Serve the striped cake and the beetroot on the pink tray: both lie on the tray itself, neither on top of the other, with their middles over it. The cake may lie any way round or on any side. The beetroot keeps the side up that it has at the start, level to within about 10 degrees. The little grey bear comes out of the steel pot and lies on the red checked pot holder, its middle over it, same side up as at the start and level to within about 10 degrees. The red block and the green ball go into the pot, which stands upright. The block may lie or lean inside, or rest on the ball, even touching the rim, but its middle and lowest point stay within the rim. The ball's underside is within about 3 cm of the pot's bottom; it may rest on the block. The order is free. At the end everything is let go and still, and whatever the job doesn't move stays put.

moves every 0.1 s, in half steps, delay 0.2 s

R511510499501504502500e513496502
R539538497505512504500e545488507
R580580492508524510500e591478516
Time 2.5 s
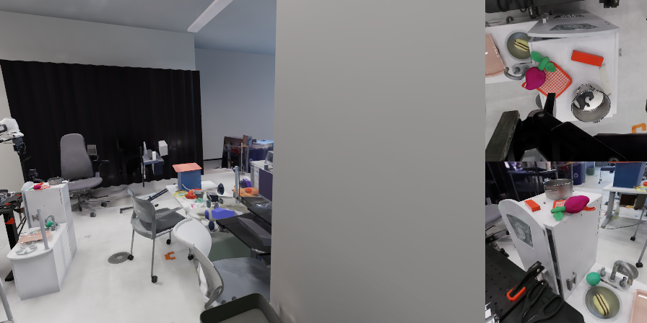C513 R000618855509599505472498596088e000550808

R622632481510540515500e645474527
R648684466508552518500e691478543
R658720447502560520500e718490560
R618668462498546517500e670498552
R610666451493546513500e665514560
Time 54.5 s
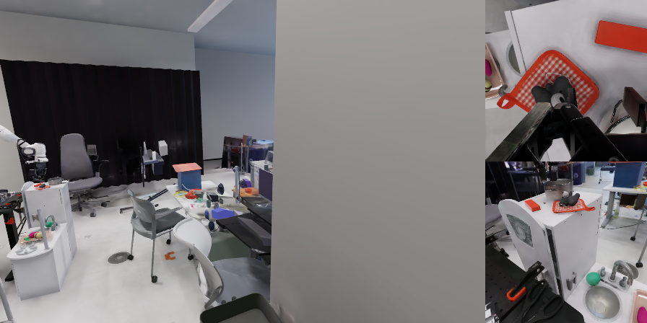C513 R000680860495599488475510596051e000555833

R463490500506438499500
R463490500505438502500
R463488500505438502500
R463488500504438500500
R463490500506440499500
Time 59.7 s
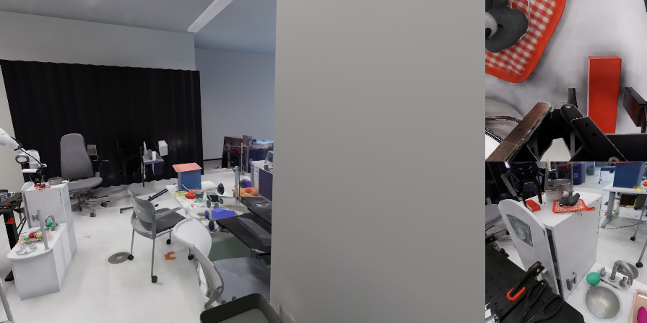C513 R000698866500600499400500498051e000555834

R503500510
R503500510
R502502508
R500502504
hold
hold
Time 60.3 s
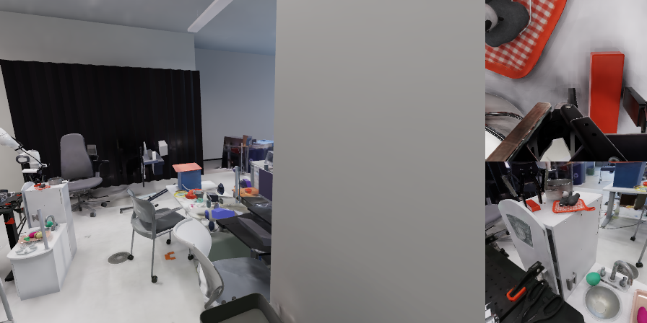C513 R000698867500600499400500498051e000555834

hold
hold
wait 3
R500498500500500500460
R500498500500502500460
R500498500500502500460
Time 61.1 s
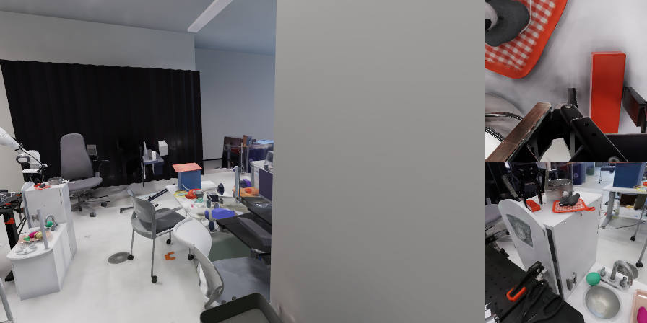C513 R000699867500600499400500498049e000555835

R500500500500502500464
R499500498500500500471
R497500499500500500471
R497500499500500500471
hold
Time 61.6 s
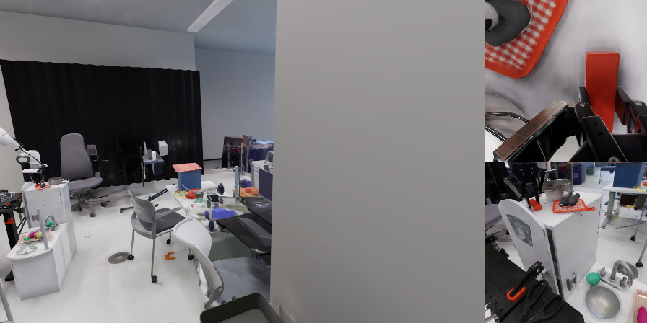C513 R000698868500600499400500498029e000555834

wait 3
R506464503
R515428506500496500490
R538414515500490500490
R559410520498486501490
R572420520498480501490
R560446510496484502490
R565460510495482503490
R570468516493480504490
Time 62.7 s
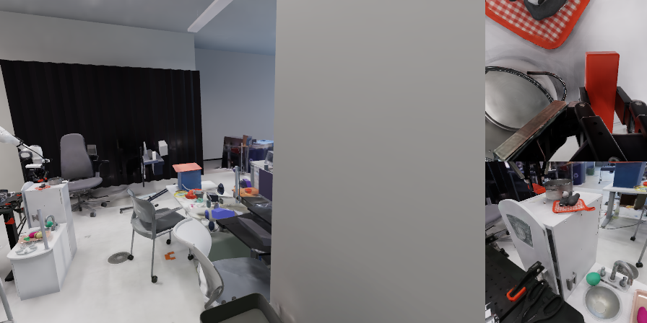C513 R000686872501600502400501493029e000554833

R583468523493478504490
R571476520494482501490
R576476522495482503490
R577476524495480503490
R588470527495478503490
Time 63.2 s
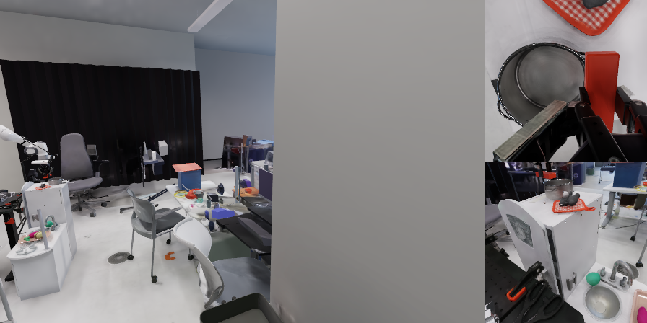C513 R004678876501600501402502483029e000557835

R574476523495484503490
R557518517495488503490
R539558513496490505490
R528586510497492504490
R524572507497494504490
